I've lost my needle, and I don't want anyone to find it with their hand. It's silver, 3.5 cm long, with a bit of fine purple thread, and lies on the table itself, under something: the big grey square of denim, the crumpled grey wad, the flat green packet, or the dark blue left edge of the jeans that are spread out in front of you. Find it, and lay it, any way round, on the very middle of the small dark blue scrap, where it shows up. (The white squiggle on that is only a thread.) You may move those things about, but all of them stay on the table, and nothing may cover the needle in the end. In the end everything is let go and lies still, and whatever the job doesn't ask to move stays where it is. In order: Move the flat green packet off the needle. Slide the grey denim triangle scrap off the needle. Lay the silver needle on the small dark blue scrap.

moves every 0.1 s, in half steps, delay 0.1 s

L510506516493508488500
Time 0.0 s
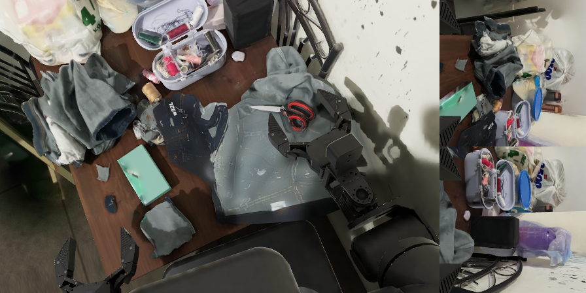C575 R520679322456525586589500545108e583656186 L418686256481527594598498520108e452635122

L518510529489514474500
L522502538487518473492e402514499
L521504540485518474492e387518507
L525506541482518478489
L523504542482514478492
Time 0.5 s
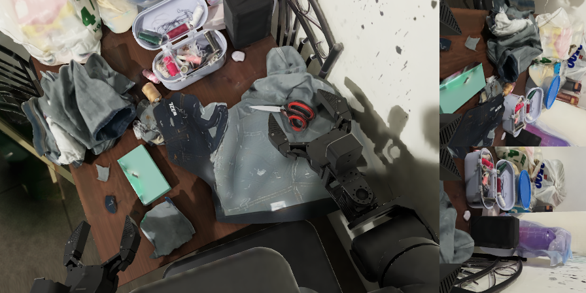C575 R520679322456525586589500545108e583656186 L424690263504544590596474509100e434641125

L522502544479514479490
L521504548476514482493
L518502551476512484490
L517502553475510486493e417574607
L517504555474508490488e417566623
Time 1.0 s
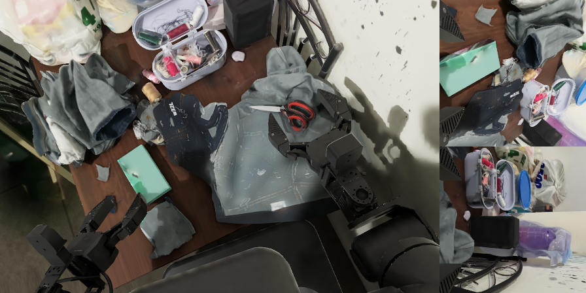C575 R520679322456525586589500545108e583656186 L432693273522560577590458507089e418655140

L519510554471510491491
L523510555469508491487
L522512557466506494490
L529514555466506496485
L526516552467506498489
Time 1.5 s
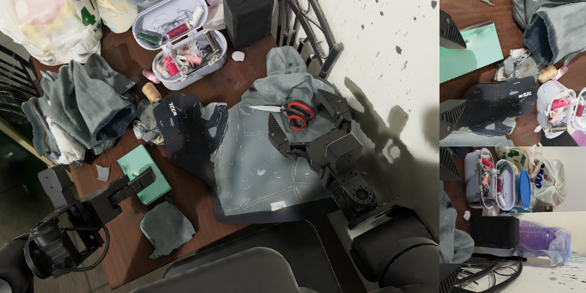C575 R520679322456525586589500545108e583656186 L439697286533579551587453517070e398665174

L517510532480504498493
L513508527484502499488
L516510524479502500490
L515508527482502499492
L512506522486502498500e482478551
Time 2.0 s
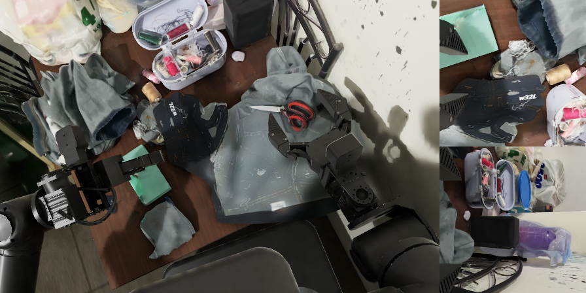C575 R520679322456525586589500545108e583656186 L443699293535587534586456524055e392663195

L509506517486502498486e476474543
L504504514488502498486
L505506512488502498490
L507504512489500497500
L509504513489500497500e483474535
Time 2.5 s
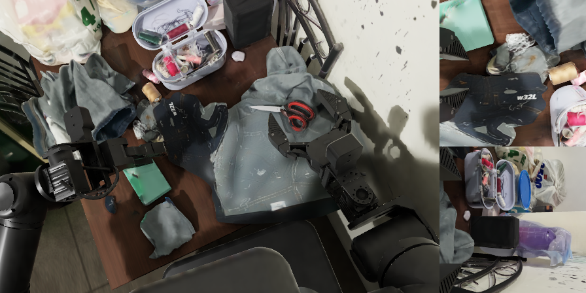C575 R520679322456525586589500545108e583656186 L445701296538589524585456528041e389659205

L507504512489500497500e478468531
L498504506
hold
hold
hold
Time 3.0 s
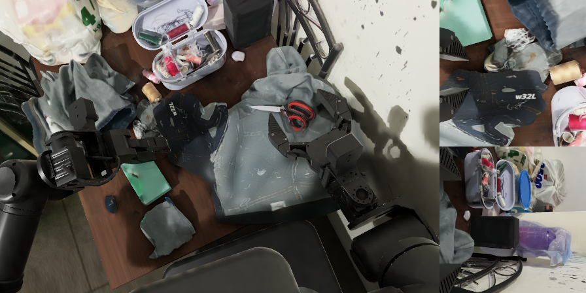C575 R520679322456525586589500545108e583656186 L446701298539590519585456530041e388656209

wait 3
L508514507
L515526511
L520528508
L515524507e502498507
L511520503e496494505
L505514504
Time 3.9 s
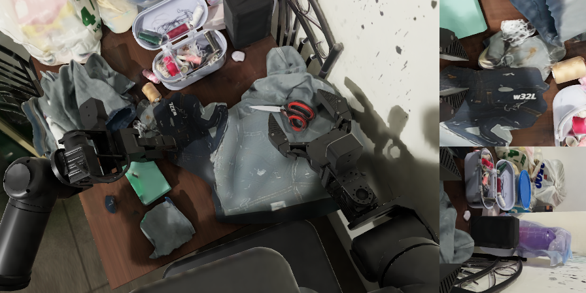C575 R520679322456525586589500545108e583656186 L450707300540590519584456530041e389657211

L506514502
L508514502
L508514502
L510516501
L508512500
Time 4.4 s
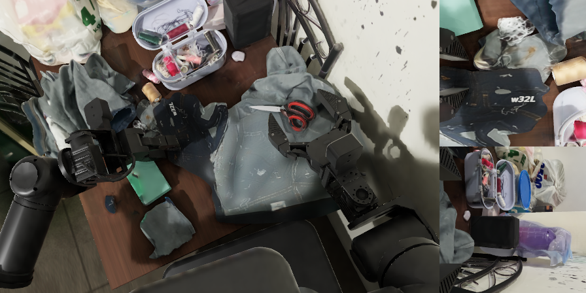C575 R520679322456525586589500545108e583656186 L451710301539590520585456530041e390657212

L505506497500502500460
L503504497500502500460
L501504498500500500470
L502502499500500500488
L504500499500500500491
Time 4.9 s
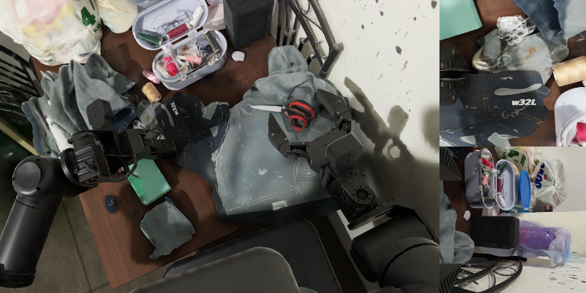C575 R520679322456525586589500545108e583656186 L451711301539590519585457530010e390657212

L504500499500500500491
L504500499501500498491
L504500499
hold
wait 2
L506470502499500502491
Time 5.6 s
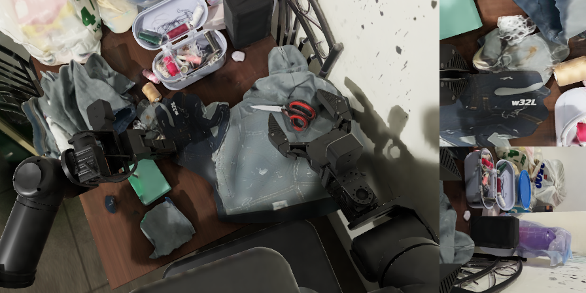C575 R520679322456525586589500545108e583656186 L451711301539590520585456530010e391657213

L510440503499500504491
L528414513500502506491
L544404520500502506491
L567406529501502504491e505464566
L571422528500502508491e509460574
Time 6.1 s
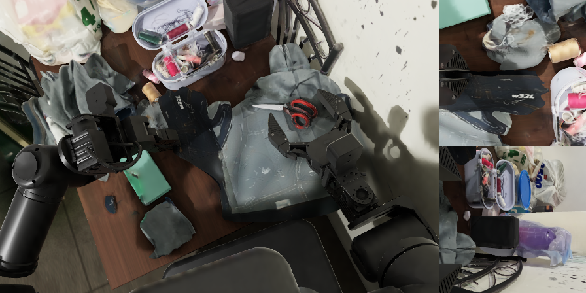C575 R520679322456525586589500545108e583656186 L459693303535592517586461532010e392654221

L565448526501502511491
L565464526502502507491
L554478521500500506492e524472553
L556492523498500508492e521466554
L558504524497500510492
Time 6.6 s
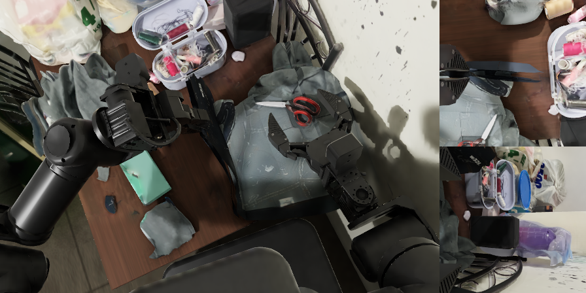C575 R520679322456525586589500545108e583656186 L476683309530594516589466531009e399648236

L556508523498500508492
L551522520497500510492
L546532520497500510492e531472541
L538536518497500510492e524464539
L514530510497498510492
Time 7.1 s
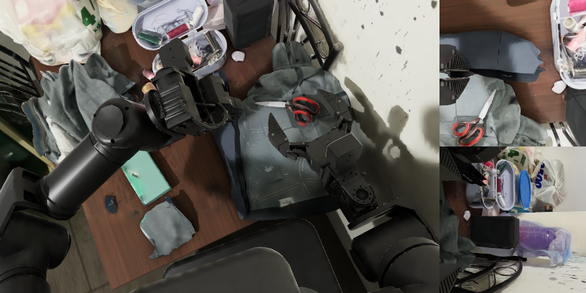C575 R520679322456525586589500545108e583656186 L493686315527595515590469531009e409644247

L506532508497498510492
L506536508498498508492e507476517
L504538507498498508492e501470519
L496534505498498508492
L494532505498498508492
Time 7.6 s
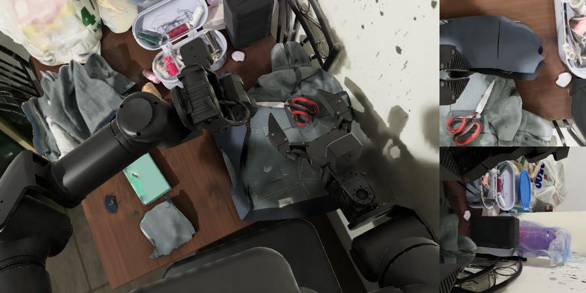C575 R520679322456525586589500545108e583656186 L498690317525596514591472531009e412638252

L493532504498498508492e500476513
L491530503498498508492e496468513
L488528505498498508492
L491530503498498508492
L489528503498498506492
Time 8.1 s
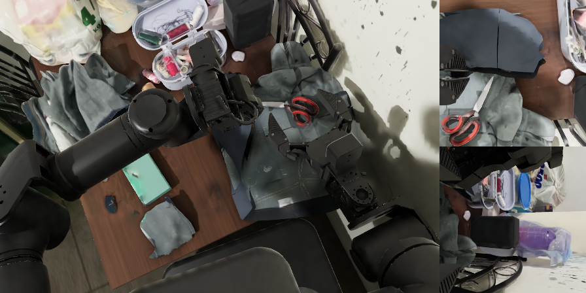C575 R520679322456525586589500545108e583656186 L501693318524596514591473531009e413634255

L485524502498498506492e496482505
L481520501498498506492e493482504
L479512500498498506492
L483510501
L485508502
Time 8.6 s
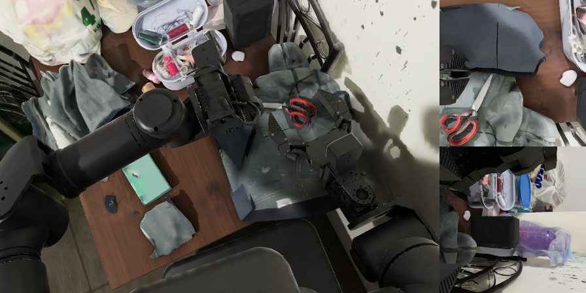C575 R520679322456525586589500545108e583656186 L501695318523596513591474531009e414632256

L485508502
L485508502
L487508502
L487508502
L487506502
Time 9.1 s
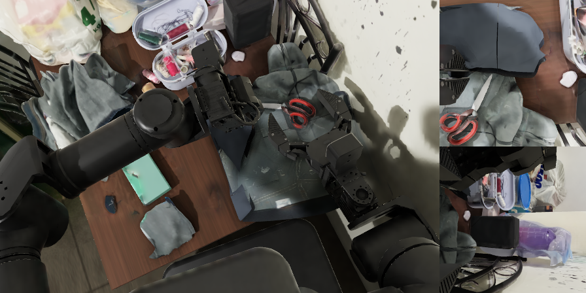C575 R520679322456525586589500545108e583656186 L501695317522597513591474532009e414632256

L487506502
L487506502
L487506502
L489506503
L489506503
L489506503
L489506503
L489506503
L489506503
L489506503
L489504503499500502522
L489502503499500502522
L468470495495494509528
L460432486492494512518e480446511
L454438486495496509520e468444503
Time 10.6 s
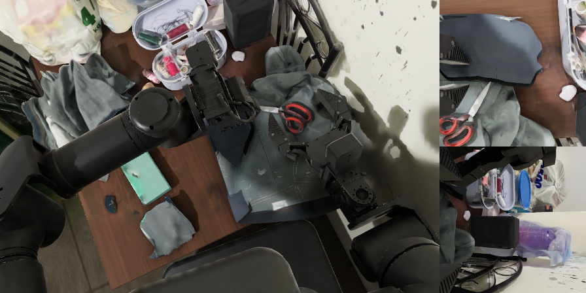C575 R520679322456525586589500545108e583656186 L495691315517598508591481536036e411630255

L438470483497496511514
L445492475495496509509
L451490477496496507514
L447490475495496509511e464470487
L448490478496498507508e466464488
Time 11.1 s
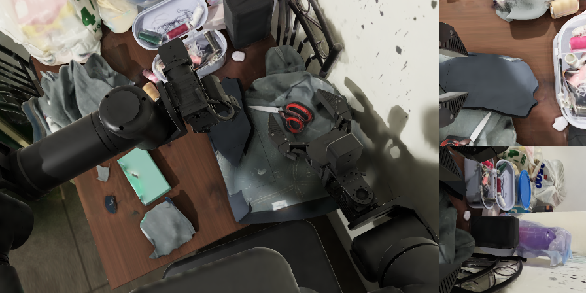C575 R520679322456525586589500545108e583656186 L479688310507600504591492542057e403623253

L470490489
L478494491499500504511
L477494487497498503511
L474494488497498503508e485474493
L481494492e489470497
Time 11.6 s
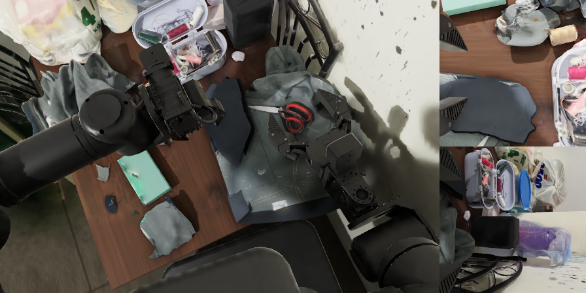C575 R520679322456525586589500545108e583656186 L471688306503600501590497544069e398619251

L485492495501500504500
L487494494
L492494493
L489494495498500501500
L492494493e496480499
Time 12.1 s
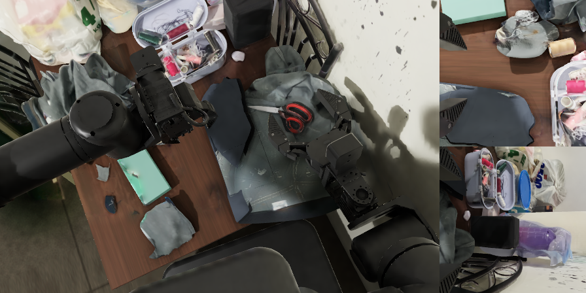C575 R520679322456525586589500545108e583656186 L466687305500600500589500545069e395615250

L495494496e496478499
L496492501
L502494501
L504496499
L504496499
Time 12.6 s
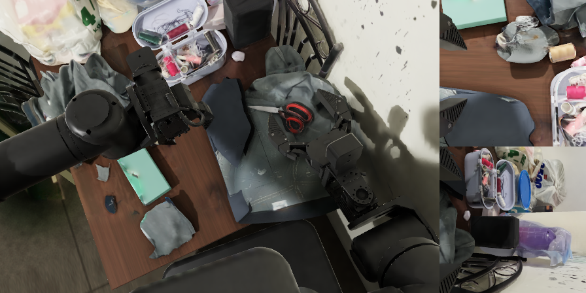C575 R520679322456525586589500545108e583656186 L465687305500600500589500545069e394613249

L504494499
L504496501
L502496501
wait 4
L477510487500496500508
L452520471500494500508
L442528464499494502506
L445530462498494501510
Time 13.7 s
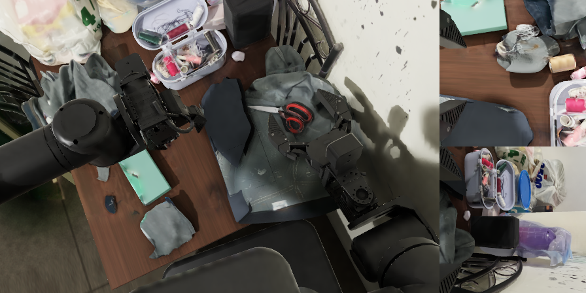C575 R520679322456525586589500545108e583656186 L458689301500600501588500547076e388614244

L445530462498494499509
L445530462500494500507
L445532460499494502510
L447534463498494501508
L452532466498494499506
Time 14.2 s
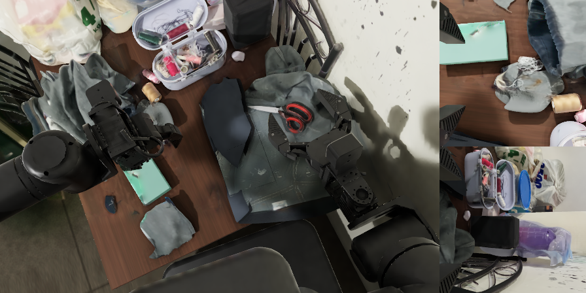C575 R520679322456525586589500545108e583656186 L443696292500600501585500552090e379615232

L470522476
L481524482498498499509
L482528484498498499508
L480530483498496501507
L483524487e495496490
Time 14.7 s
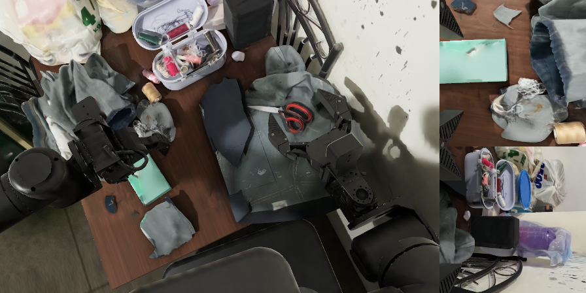C575 R520679322456525586589500545108e583656186 L437701288500600500583500555100e375616226

L489518488e496492493
L488514492500498500500
L490514493
L490514493
L490516491499498502500
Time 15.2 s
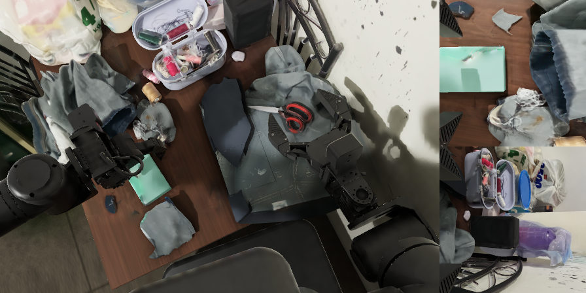C575 R520679322456525586589500545108e583656186 L434705287500600501583499556100e374616224

L490514493
L496510493
L499506496
L501504496
L501504496
L499504498
hold
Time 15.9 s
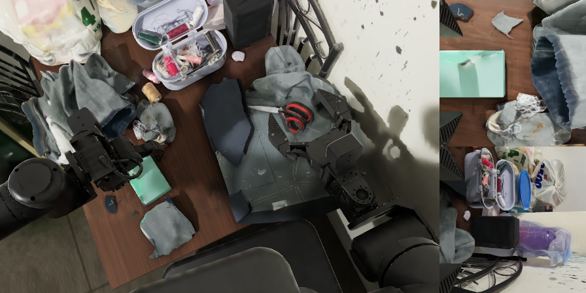C575 R520679322456525586589500545108e583656186 L433706286500600500582500557100e374617223

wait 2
L500530500
L499560502
L501554496
L499524496498498499463
L500504500500498500463
